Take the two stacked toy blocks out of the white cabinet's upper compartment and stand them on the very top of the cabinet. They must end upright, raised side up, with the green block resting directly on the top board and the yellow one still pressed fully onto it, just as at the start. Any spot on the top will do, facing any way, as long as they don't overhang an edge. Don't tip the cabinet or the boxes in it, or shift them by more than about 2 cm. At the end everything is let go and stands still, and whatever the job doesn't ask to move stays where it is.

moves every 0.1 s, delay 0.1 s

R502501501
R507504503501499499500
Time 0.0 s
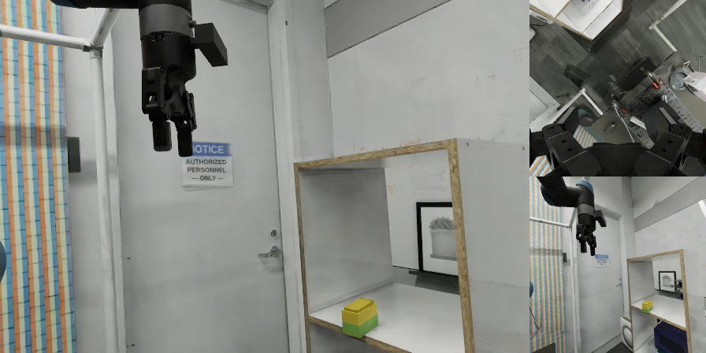C498 R472483376500600501491501400085

R516509505502497498500
R526515509504495497500
R536522512505493496500
R546529515507492494500
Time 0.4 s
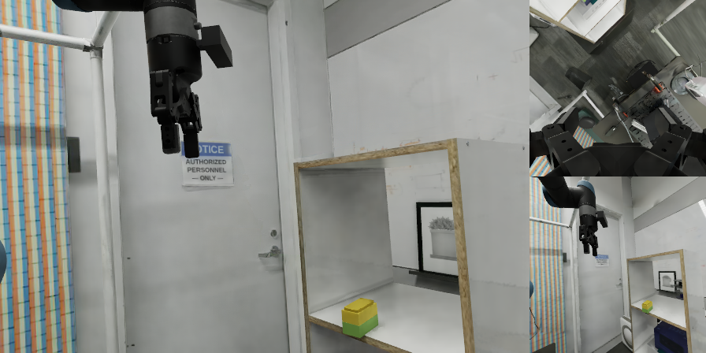C498 R475484377502600503493503400085

R554535518508490493500
R561541520509488491500
R566546521510486490500
R569551521510484488500
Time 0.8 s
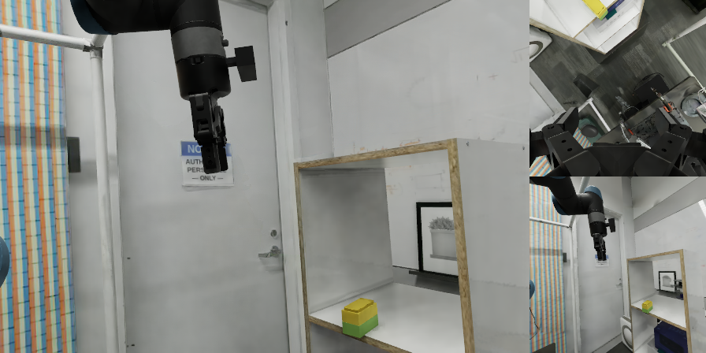C498 R488492381508599509501509400085

R570555520510483487500
R569557519510482485500
R567559517510481484500
R563560515509481482500
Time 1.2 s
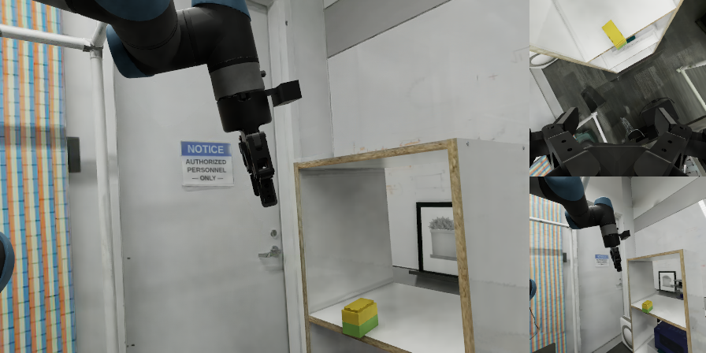C498 R505504387517597520516517403085

R558560513509480481500
R552559512508480480500
R545557510507480479500
R538554508506480479500
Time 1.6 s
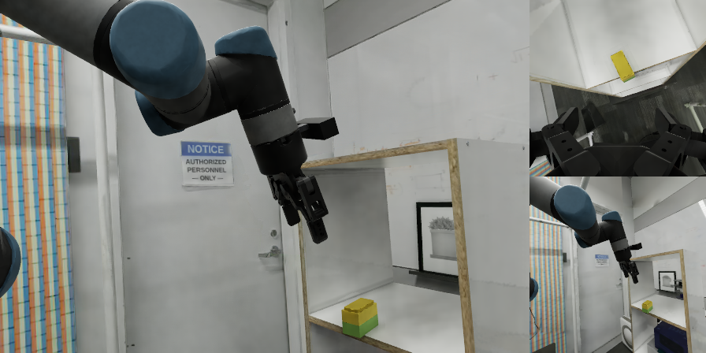C498 R520517390528591531535520408085

R531551507505481479500
R524547505504481479500
R517542504503482480500
R512538504502484480500
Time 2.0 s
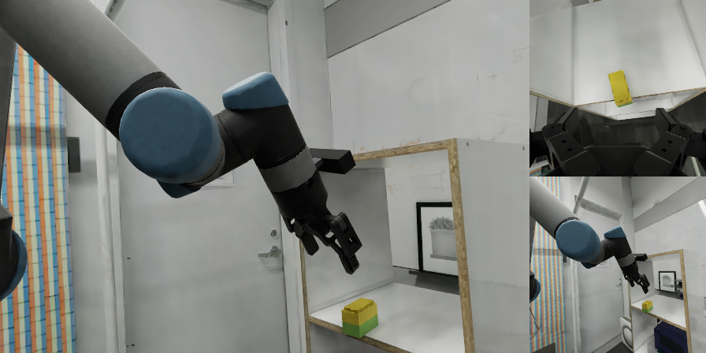C498 R529529392538583540553516416085

R507533503501485482500
R503528502501487483500
R500524502500488485500
R498520501500490487500
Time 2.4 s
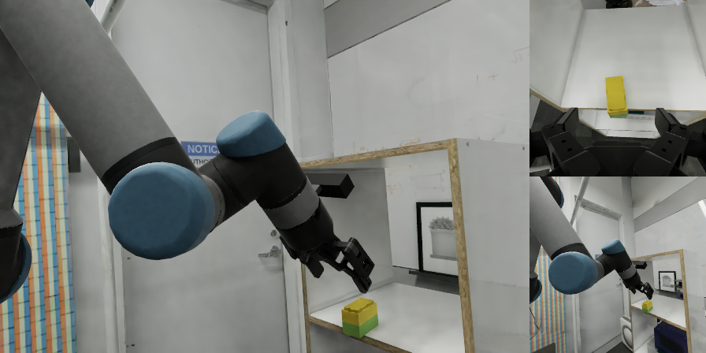C498 R532537393546576546565507424085

R497516501500492490500
R497512501500494493500
R497508500500497496500
R497505500
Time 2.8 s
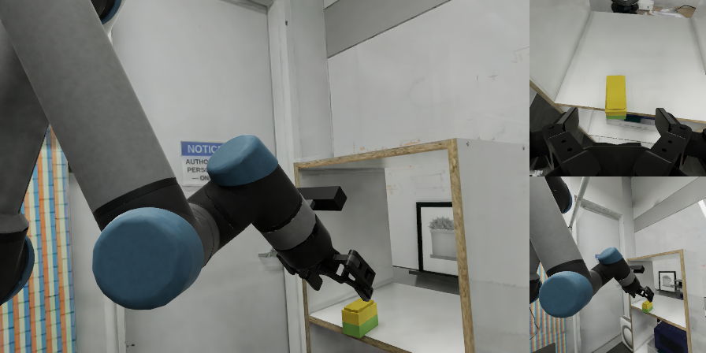C498 R532541393549571550570501429085

R497504500
R498503500
R498503500
R499502500
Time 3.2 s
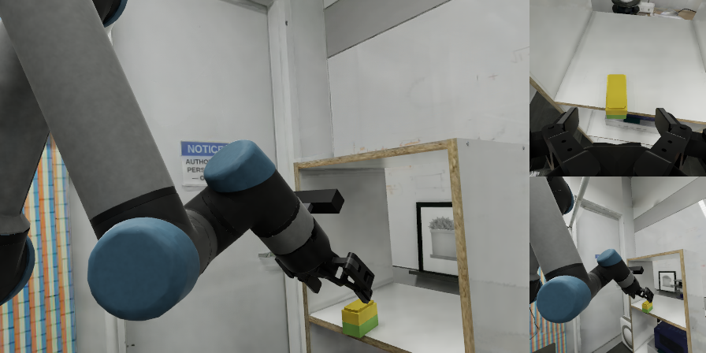C498 R532541393550571550571500430085

hold
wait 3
R503503503
R506507506
R507508507
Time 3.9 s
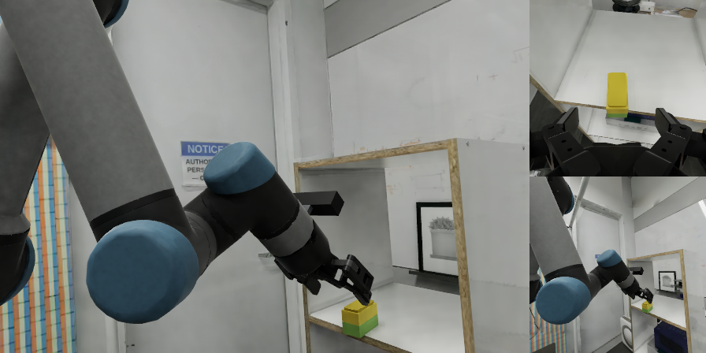C498 R531542393550571550571500430085

R510510509
R511512510
R512512511
R510510509
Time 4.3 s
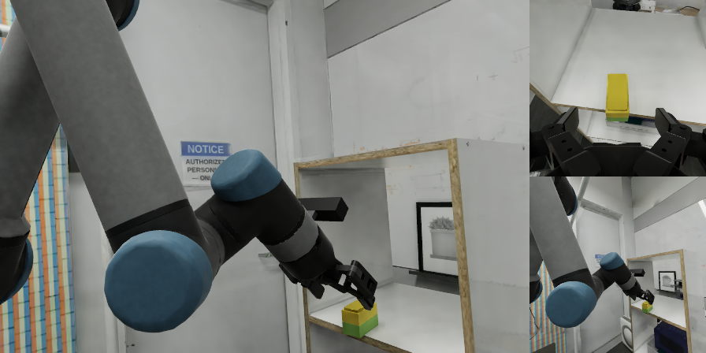C498 R533545395549571550571500430085

R509509509
R509509509
R509509509
R509509509
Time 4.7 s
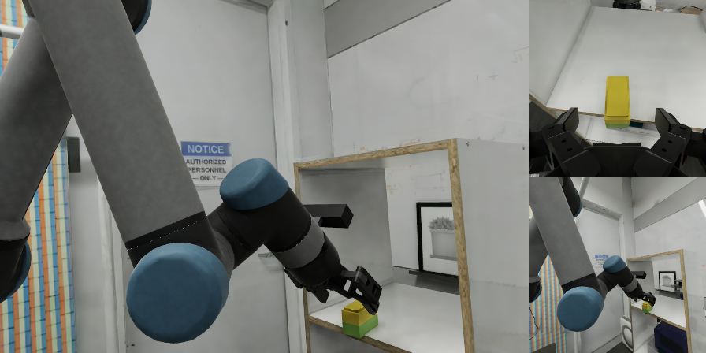C498 R535547397549571550571500430085

R508507507
R508506507
R507506506
R507506506
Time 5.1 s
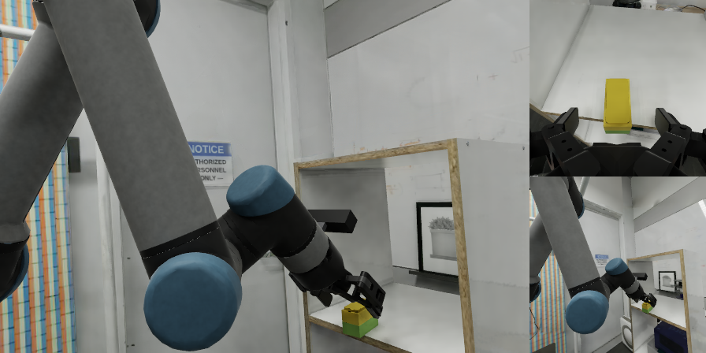C498 R537550399549571550571500430085

R506506506
R506505506
R506504505
R505504505
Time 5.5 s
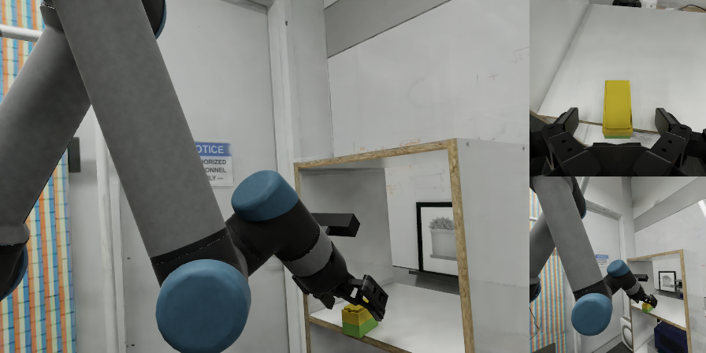C498 R538551400549571550571500430085

R505503504
R504503504
R504502503
R504502503
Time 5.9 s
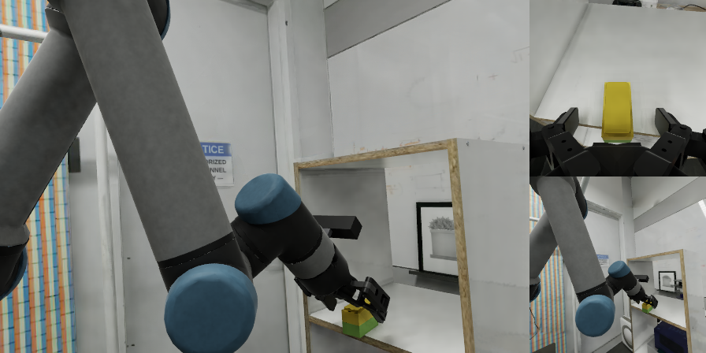C498 R539552401549571550571500430085

R504502503
R504502503
R503502503
R503502503
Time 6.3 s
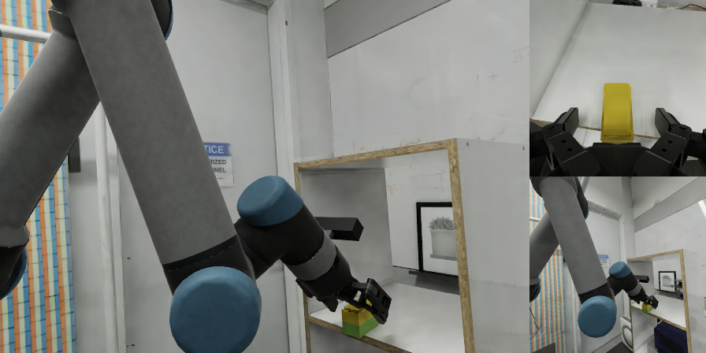C498 R540553402549571550571500430085

R503502503
R503502503
R504502503
R504502503
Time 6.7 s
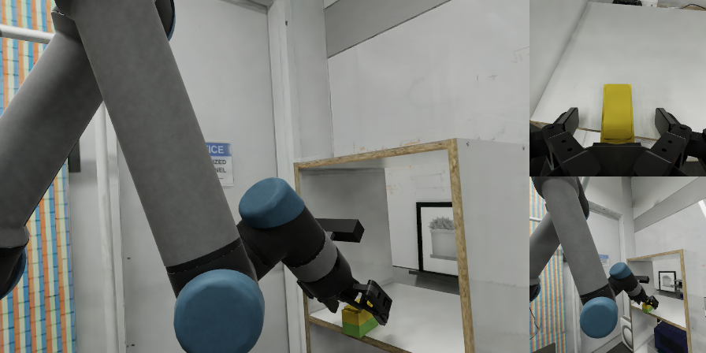C498 R540554402549571550571500430085

R504502503
R503501503
R503501502
R502500502
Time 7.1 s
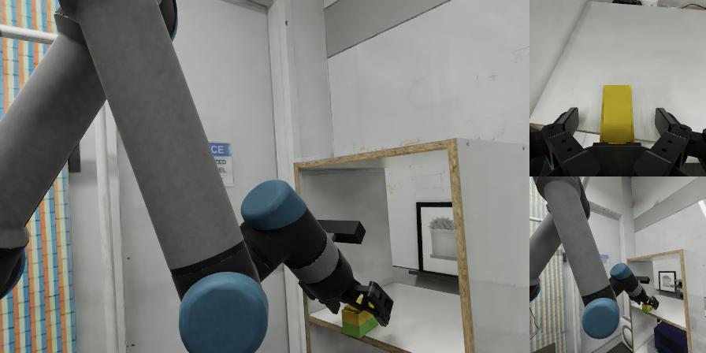C498 R541554403549571550571500430085

R502500501
hold
hold
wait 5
R499500500500500500460
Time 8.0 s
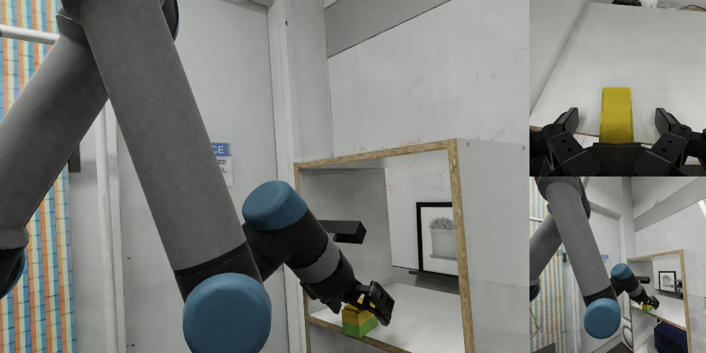C498 R541554403550571550571500430085

R499500500500500500460
R499500500500500500460
hold
R499500500500500500460
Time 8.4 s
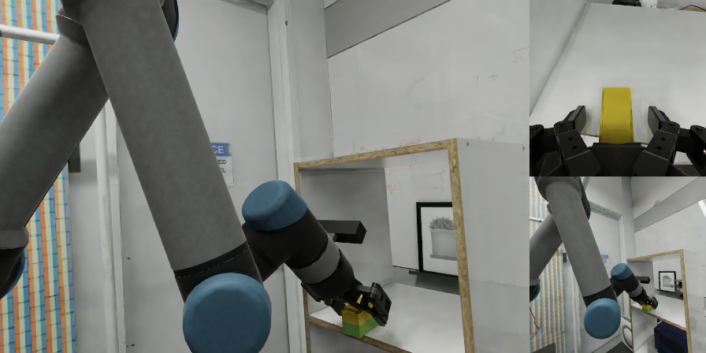C498 R541554403550571550571500430062

R499500500500500500460
R500500500500500500460
R500500500500500500460
R500499500500500500469
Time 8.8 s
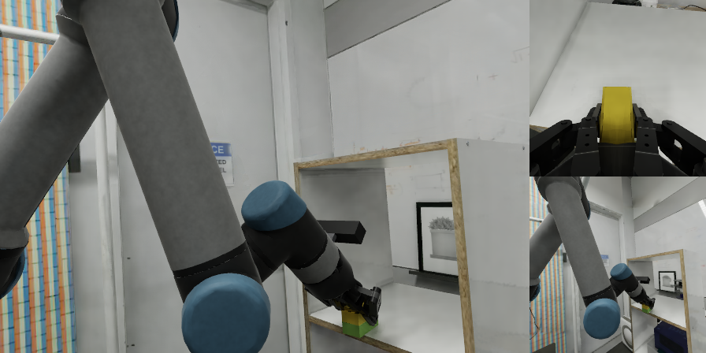C498 R541554403550571550571500430030

R500500500500500500470
R500500500500500500470
R500500500500500500470
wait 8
R498488499
R496477497
R490457492
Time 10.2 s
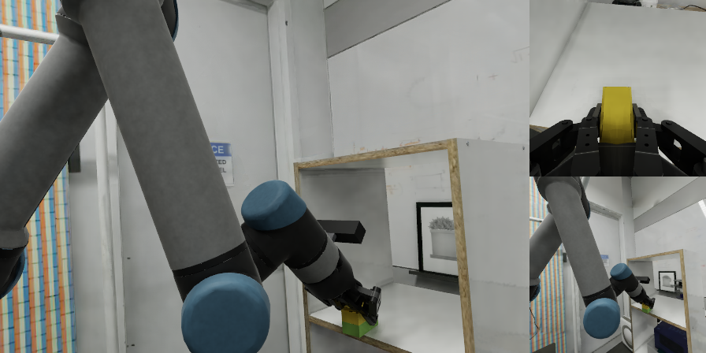C498 R541554403550571550571500430030

R485439488
R479427483
R474420480
R471416478
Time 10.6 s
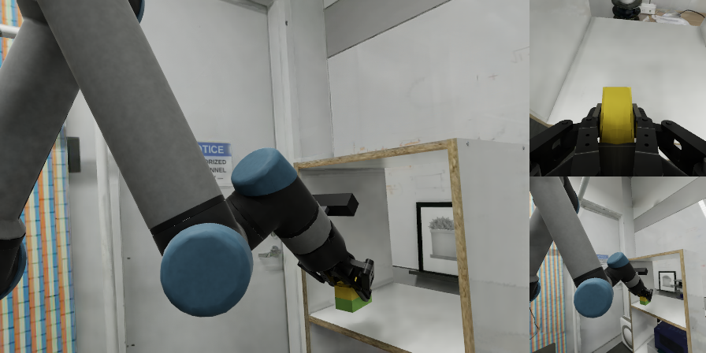C498 R538541401550571550571500430030

R477436483
R476435482
R478432484
R479424484
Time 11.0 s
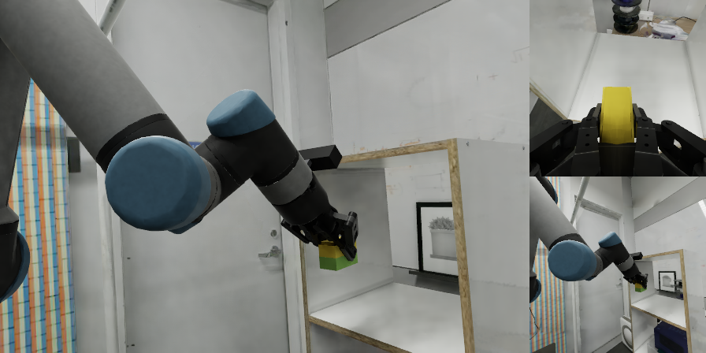C498 R532523396550571550571500430030

R481416486
R484411488
R489430492
R493428495
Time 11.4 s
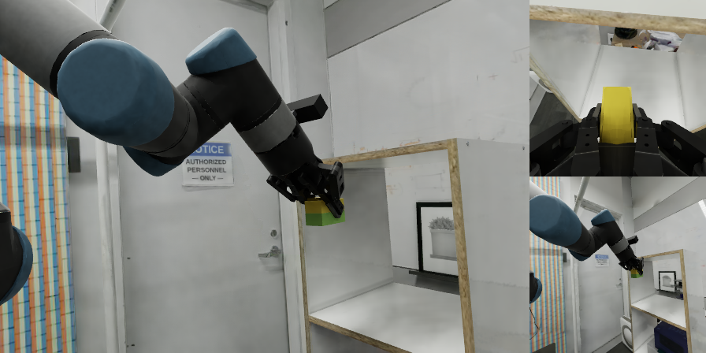C498 R528505393550571550571500430030

R496426497
R504419503
R511414508
R516430512
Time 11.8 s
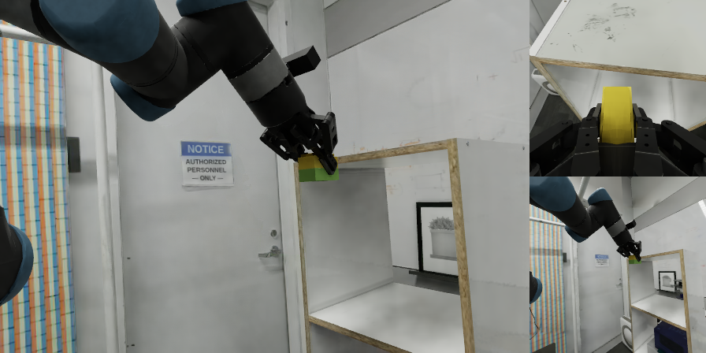C498 R527487392550571550571500430030

R518448514
R518466514
R519478514
R519485514
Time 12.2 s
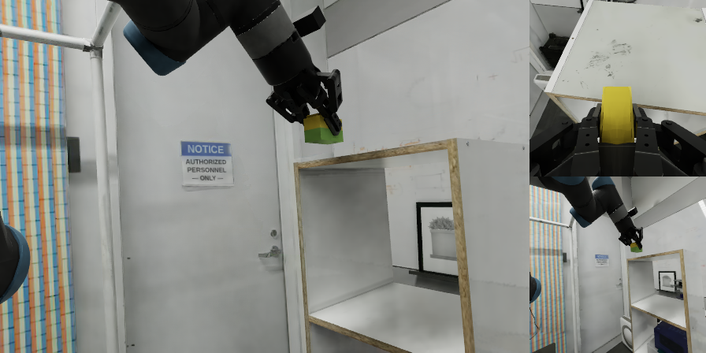C498 R531474395550571550571500430030

R520488514
R520490514
R517492512
R517495512
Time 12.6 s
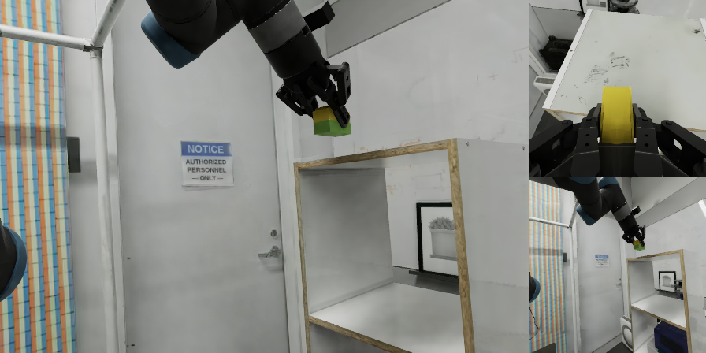C498 R535470398550571550571500430030

R517497513
R519499513
R520500514
R521501515
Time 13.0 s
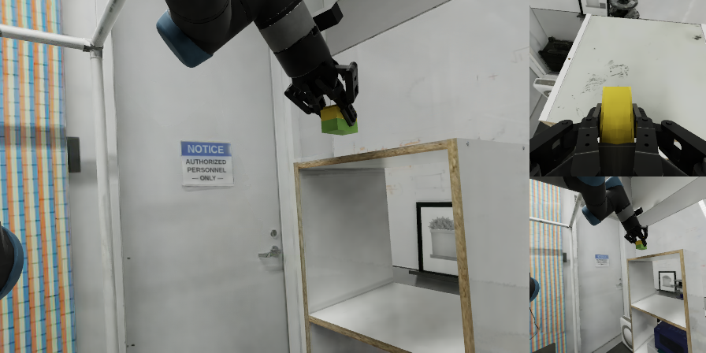C498 R539470401550571550571500430030

R521501515
R520501514
R519501513
R517503512
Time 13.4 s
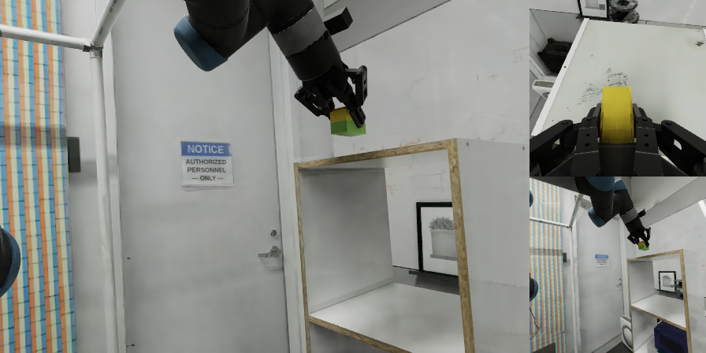C498 R543470405550571550571500430030

R515505510
R513507509
R511508507
R510508507
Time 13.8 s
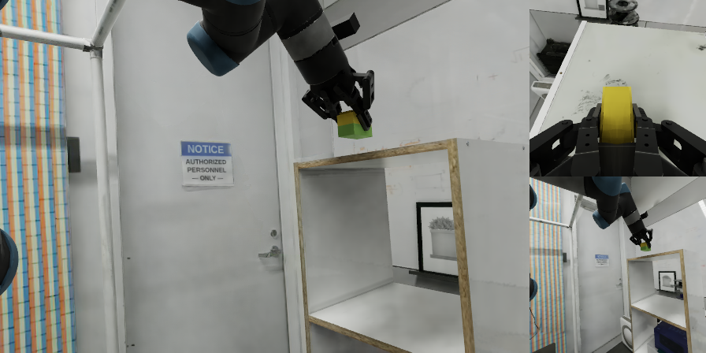C498 R547472408550571550571500430030

R509507506
R508507505
R508506505
R507505504
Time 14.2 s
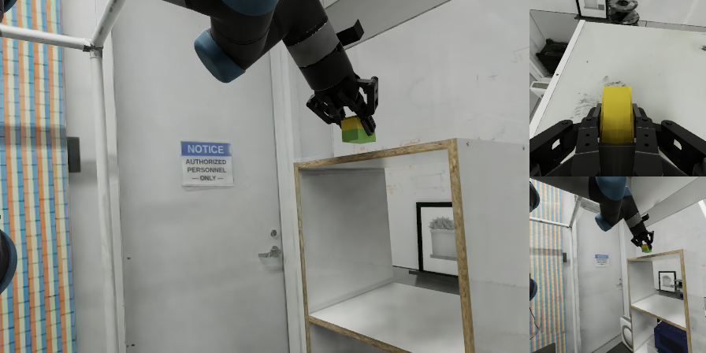C498 R549474409550571550571500430030

R506505504
R506504503
R505504502
R504504502
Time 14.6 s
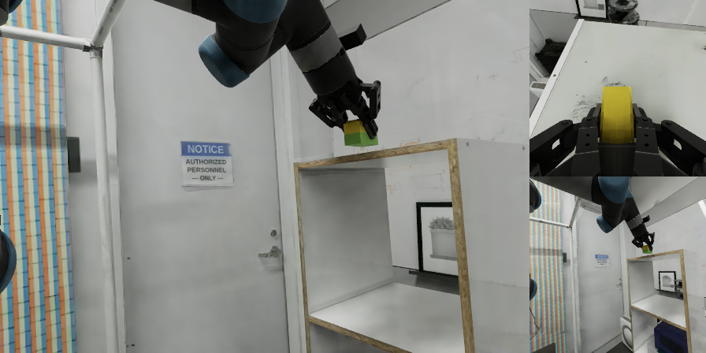C498 R550475410550571550571500430030

R503504501
R502504501
R502504501
R502505501
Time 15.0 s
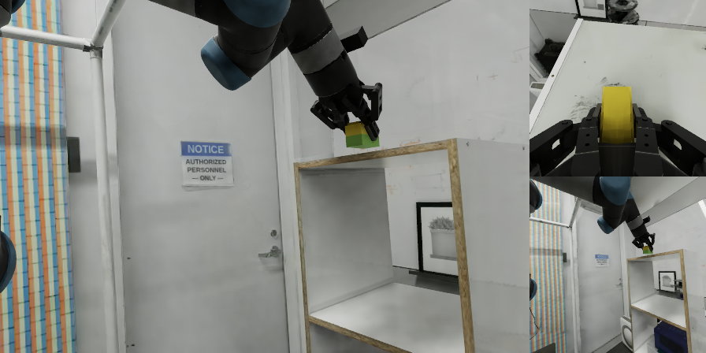C498 R550476410550571550571500430030

R501505501
R501505500
R501505500
R501505500
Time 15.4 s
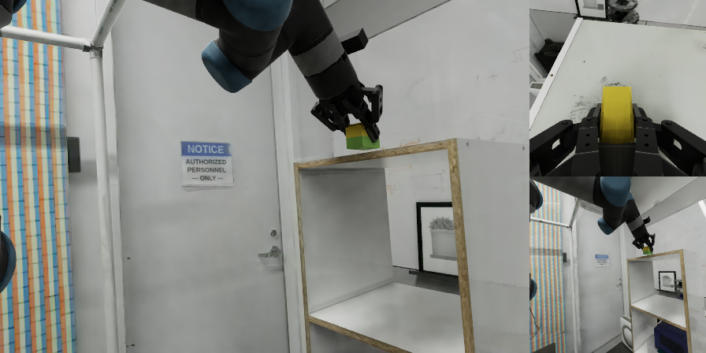C498 R551477410550571550571500430030

R501506500
R501506500
R501506500
R501505500
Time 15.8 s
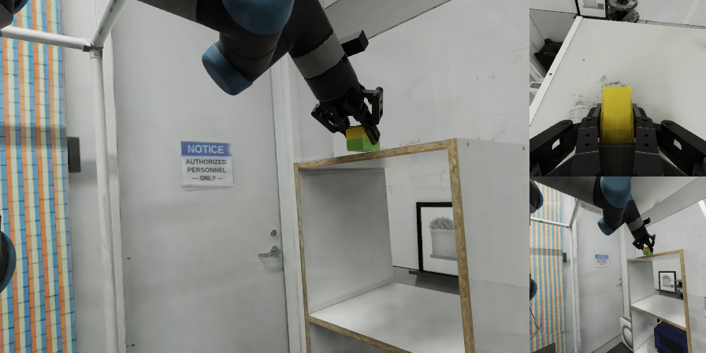C498 R551477410550571550571500430030

R501504500
R501503500
R501502500
hold
